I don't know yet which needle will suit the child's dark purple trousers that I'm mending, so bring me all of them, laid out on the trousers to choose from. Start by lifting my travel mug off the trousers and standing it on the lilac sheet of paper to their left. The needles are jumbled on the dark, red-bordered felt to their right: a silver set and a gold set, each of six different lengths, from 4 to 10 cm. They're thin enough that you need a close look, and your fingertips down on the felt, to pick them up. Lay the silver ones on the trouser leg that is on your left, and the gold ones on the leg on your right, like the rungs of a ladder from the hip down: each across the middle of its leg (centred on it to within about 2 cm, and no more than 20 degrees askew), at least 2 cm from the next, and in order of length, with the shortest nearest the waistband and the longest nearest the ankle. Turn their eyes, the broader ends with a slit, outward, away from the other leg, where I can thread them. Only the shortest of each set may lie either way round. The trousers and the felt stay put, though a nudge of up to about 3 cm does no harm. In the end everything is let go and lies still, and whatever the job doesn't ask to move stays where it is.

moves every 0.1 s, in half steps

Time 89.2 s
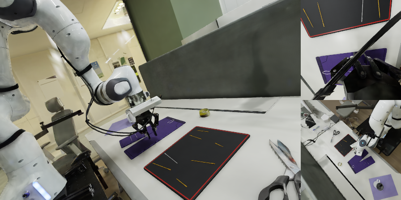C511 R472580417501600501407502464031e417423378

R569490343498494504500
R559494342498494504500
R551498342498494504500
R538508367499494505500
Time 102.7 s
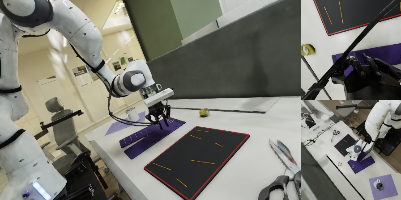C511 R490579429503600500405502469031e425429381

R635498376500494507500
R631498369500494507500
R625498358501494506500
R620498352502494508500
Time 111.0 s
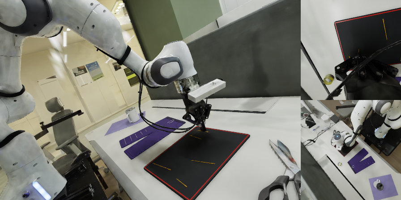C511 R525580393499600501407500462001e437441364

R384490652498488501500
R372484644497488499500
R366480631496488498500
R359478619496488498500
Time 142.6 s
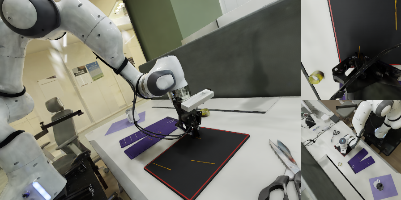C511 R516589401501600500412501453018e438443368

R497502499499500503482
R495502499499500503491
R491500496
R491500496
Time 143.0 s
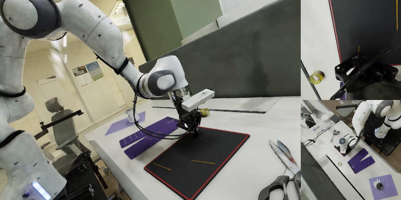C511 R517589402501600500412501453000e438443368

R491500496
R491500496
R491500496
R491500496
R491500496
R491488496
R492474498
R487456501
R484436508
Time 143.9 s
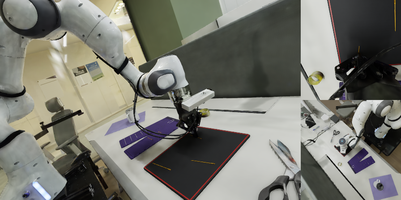C511 R516588401499600499412499453000e438442368

R482428513
R477426516
R476440510
R477456505
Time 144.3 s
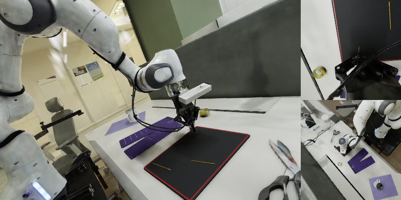C511 R516582403499600499412499453000e435439369

R478468499
R483472499
R484474500
R487472501
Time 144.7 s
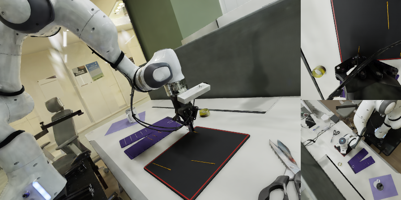C511 R515582403499600499412499453000e435438368

R488474500
R492480498
R495488499
hold
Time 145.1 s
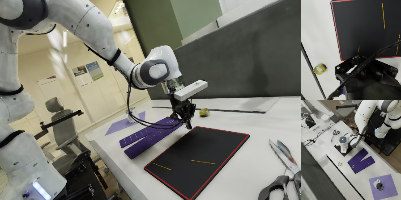C511 R513578403500600500412499453000e432435368

hold
R502506503
R504506502
R507506503
R507506503
R507506503
R507506503
R507506503
R507506503
R507504503
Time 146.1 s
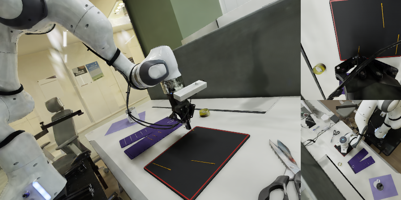C511 R512578403499600499412499453000e432435368

R507504503
R508502502
R507500503
R505500501
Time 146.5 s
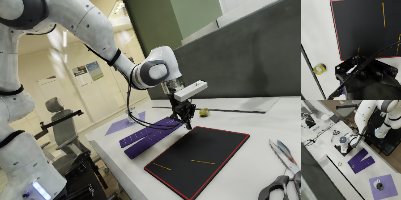C511 R513578403499600500412499453000e432435368

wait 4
R497500502500502500500
R495500503500506500500
R484500512500522500500
R472500519500540500500
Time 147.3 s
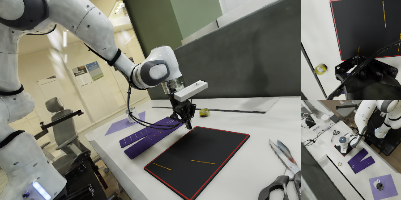C511 R513578404499600501410500457000e432436368

R453500531500568500500
R436500537498590501500
R420496537497606499500
R410488536496616500500
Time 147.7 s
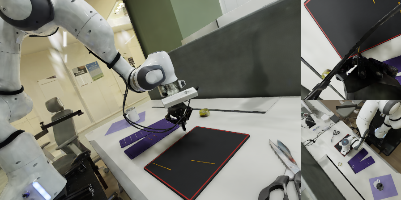C511 R507581412499600503400499498000e431435374

R404480531495620499500
R403476526495624499500
R403474522495624499500
R401476518495624499500
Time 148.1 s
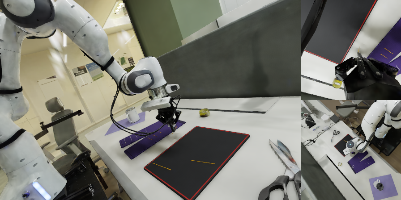C511 R497582418499600502413498549000e426431382

R402478515495624499500
R401478514496626500500
R401478511497626499500
R402478508497626499500
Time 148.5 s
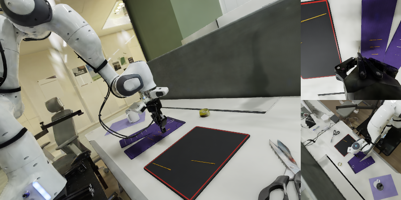C511 R483581424499600502464498593000e419427391

R401480507497626499500
R400480505497624499500
R402480504497624499500
R401480502497624499500
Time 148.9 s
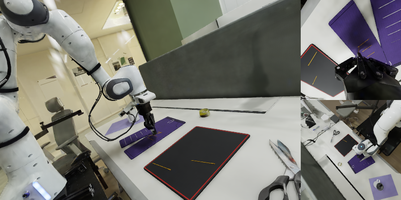C511 R471581428500600501524499597000e411424396

R403488498497622499500
R405494497498620501500
R418504492500602500500
R430512489500586500500
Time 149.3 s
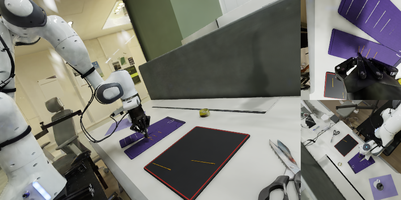C511 R461582431500600500568500573000e405423401

R449518486500560500500
R465524484498540501500
R477524486498524501500
R483524487498516501500
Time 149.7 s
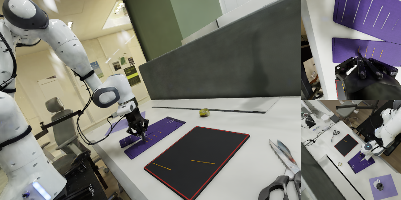C511 R456585430501600500583499555000e405424403

R485520491498510501500
R487516494498508501500
R488512496498508501500
R489508497501508502500
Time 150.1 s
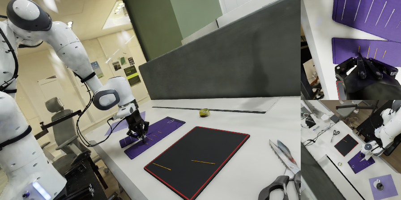C511 R456588429501600499584500554000e406425404

R490506499501506502500
R490504499
R492502498
R492502498
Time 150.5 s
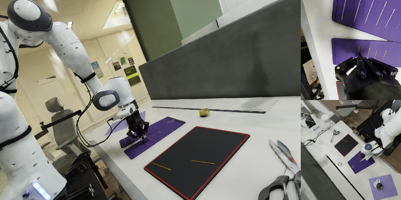C511 R455588429501600500584499554000e406425404

R492502498
R492502498
R493502497
R493500497
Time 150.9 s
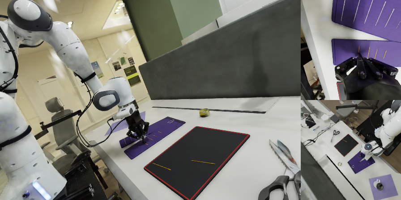C511 R455588429501600500585499552000e406425404

R493500497
R493500497
R493498497
R493496497
R493496497498500501514
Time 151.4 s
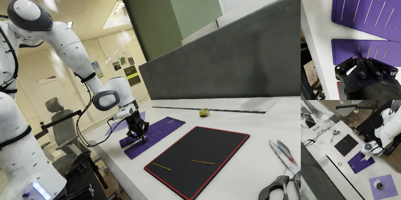C511 R455588429501600500585499552001e406425404

R493494497498500501512
R492488498498500501510
R491484496
R494468494
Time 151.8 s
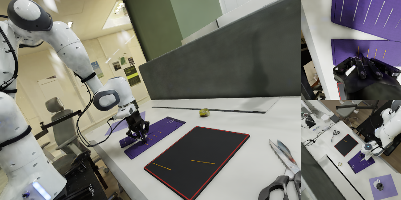C511 R456588430501600500586499551012e406425404

R499452491
R520438479498494501518
R537432465499490503518
R569444437498486504516
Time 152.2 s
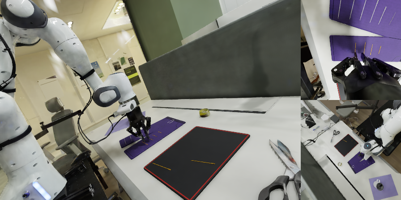C511 R460583427502600500585498552027e405423401

R596458416498480504507
R620474389499476505500
R632484375499474505500
R633492360499472505500
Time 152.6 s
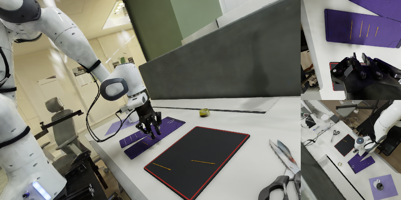C511 R477578412503600501581497559031e410422393

R631500354496472505500
R623506345496472505500
R618508339496470505500
R604512333496470505500
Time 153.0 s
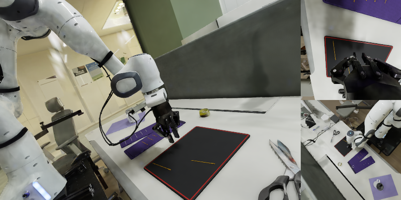C511 R495578388503600501575497567031e419426385

R595514330497470507500
R574522349497474507500
R558528373497476507500
R538534420499482505500
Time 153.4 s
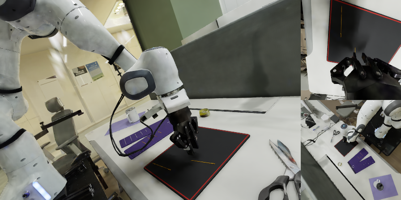C511 R506581364503600500569498573031e427431376

R523536458499484505500
R513532487499488505500
R510528501499490503500
R508520502499490503500
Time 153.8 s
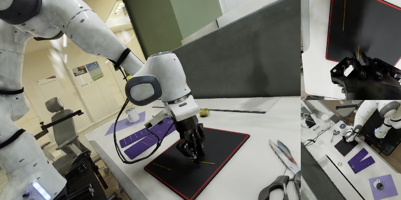C511 R507586361501600500567499574031e431434374

R509514499499492503500
R510510497498492501500
R510508494498494501500
R509506495500494500500
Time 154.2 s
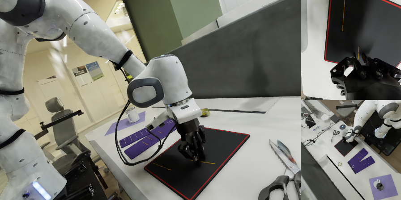C511 R507588361500600500566500575031e432436374

R509506495500494500500
R509506495500494500500
R510506497499494498500
R510504497499492498500
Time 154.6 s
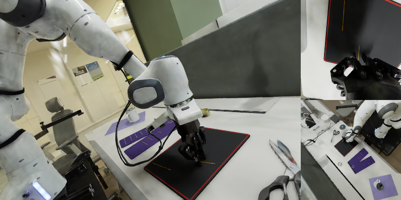C511 R508589361500600500566500575031e433437374

R510504497499492498500
R508504498499494498500
R507504496500494500500
R507504496500494500500
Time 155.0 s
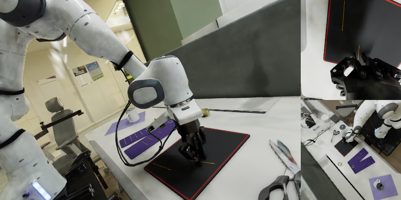C511 R508589361500600500566499575031e433437374

R507504496
R505504497
R503504498
R502504499
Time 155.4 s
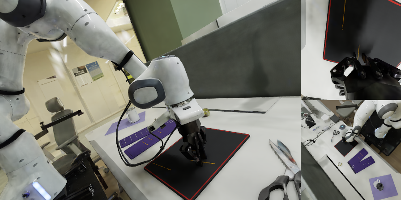C511 R508589361501600500564499577031e433437374

R502504499
R502504499498500501470
R502504499498500501470
R500504500498500501472
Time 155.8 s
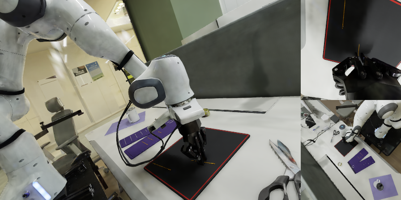C511 R509588361501600500564499577014e433437374

R498504501498500501482
R498504501498500501492
R497504502
R497504502
R497504502
R497504502
R497504502
R497504502
R497504502
R497490502
R497478502
R495458508
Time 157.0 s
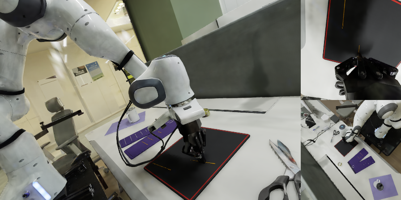C511 R509589361501600500564499577000e433437374

R493440511
R489432516
R481428519
R476440515
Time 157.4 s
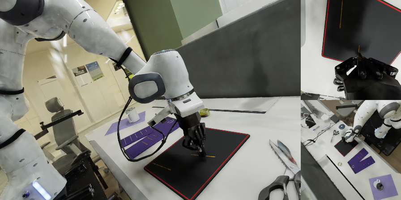C511 R511584363502600500563498578000e431435375

R472452508
R468464501499504505500
R467470496499504505500
R467470496499504505500
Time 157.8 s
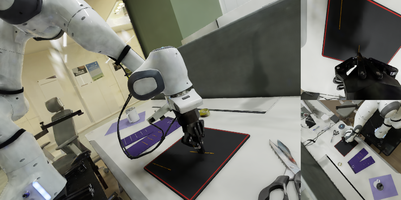C511 R511583364502600501563498578000e430434375

R470470497
R476470498
R485474502
R492482502
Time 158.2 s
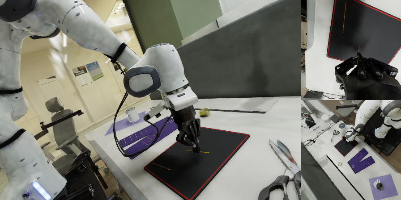C511 R508579364500600500564500577000e428431375

R497492502
hold
R503506498
R505508497
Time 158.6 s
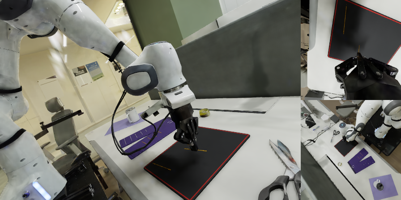C511 R507578364500600500564500577000e426430375

R506506499
R506506499
R506506499
R506506499
R506506499
R506506499
R508506498
R509504499
R509502499
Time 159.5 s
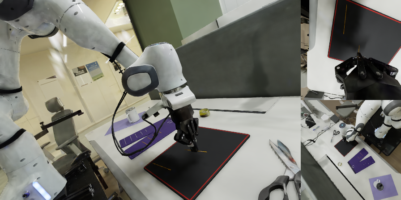C511 R507579364500600500564500577000e427430375

R507500500
R504500500
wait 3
R499500505
R496500509
R482500539499504498500
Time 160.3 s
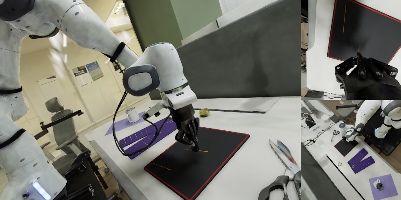C511 R507579364500600500564500577000e427430376

R467500569499506498500
R437500616499512498500
R409498647500516500500
R380492664502520499500
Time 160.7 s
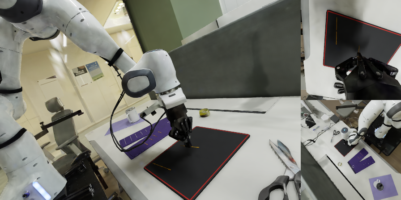C511 R504581376500600499567501574000e426430381

R362484666502522499500
R346478655503524498500
R339476643504526500500
R330476625504526500500
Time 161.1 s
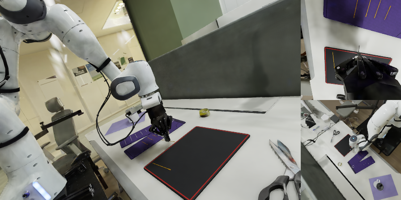C511 R483582404500600498574501567000e415426393

R328476610504528500500
R327484594504526500500
R329490581504526500500
R352500557503522498500
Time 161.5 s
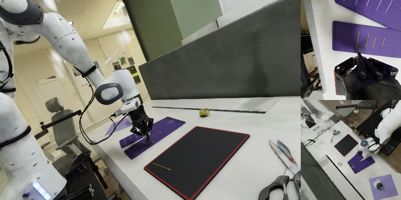C511 R464582419500600498580501559000e406422398

R374510539503520498500
R412516516502514499500
R441520503503512501500
R468518494503508501500
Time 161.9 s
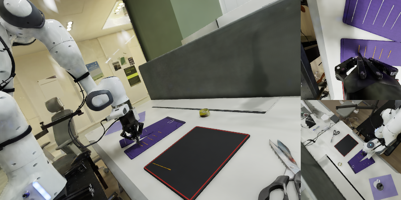C511 R449585426500600499584500554000e402422402

R483518492503506501500
R489516490
R492512491
R491508494
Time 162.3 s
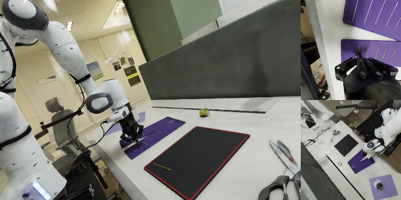C511 R448588425500600499585500552000e404423402

R492506495
R493502497
R493502497
R493502497
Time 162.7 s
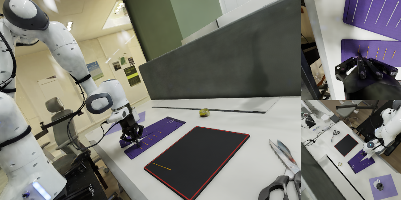C511 R448588425500600499585500552000e404423402

R493502497
R493502497
R493502497
R493502497
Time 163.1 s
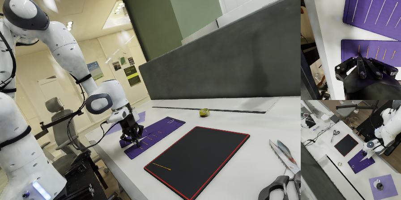C511 R448588425500600500585500552000e405423402

R493502497
R493502497
R493500497
R493498497
R493496497498500501514
R493494497498500501512
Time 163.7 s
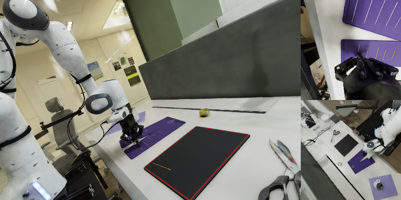C511 R448588425501600500585499552007e405423402

R492490495498500501510
R492484495
R495468491
R498452489
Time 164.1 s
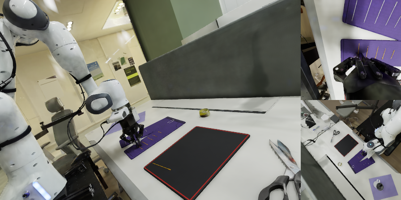C511 R449588425501600500585499552012e404423402

R516440469498496501518
R528430450499494503518
R550442413499490503516
R566456382500486504506
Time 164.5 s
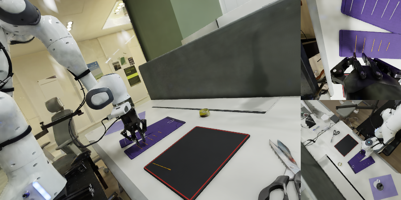C511 R456582418503600499584498555031e403420397

R574470352500484504500
R577480334500482504500
R569488329501482506500
R563494335501480506500
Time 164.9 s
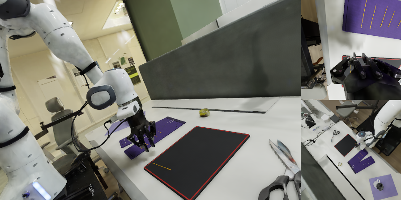C511 R466581396503600499580498560030e408419388

R548504363501482506500
R536514389500484504500
R520526434500488504500
R512532467500492504500
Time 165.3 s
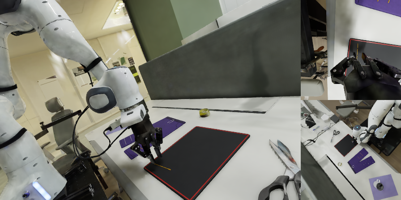C511 R472582374502600500575499566030e414421379

R509532492500494504500
R511528503
R512522504
R511518503
